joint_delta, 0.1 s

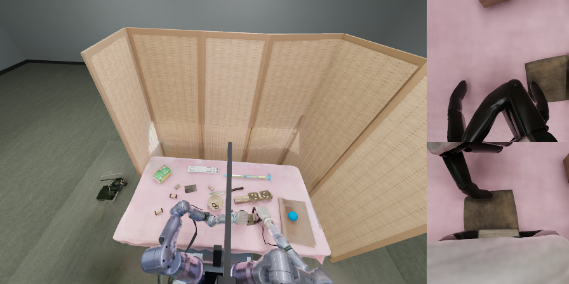R joints -3 -100 53 -89 -63 8 -61, 360 -251 17, -6 52 -85, 99 14 1, 49, tips -11 90 121, -24 131 139, -28 80 91, -40 81 72, -56 80 65. L joints -85 -113 -18 -67 55 20 77, 340 -139 17, 0 10 -100, 2 -99 -10, 97, tips 38 69 132, 49 153 131, 42 81 77, 52 80 59, 66 80 48. Camera -103 27 1233, 69 4 -72, 8 -100 2

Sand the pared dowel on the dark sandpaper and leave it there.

R509507463480523543488481t500500500i500500500 L500500502501500498500506t500501500m500500500
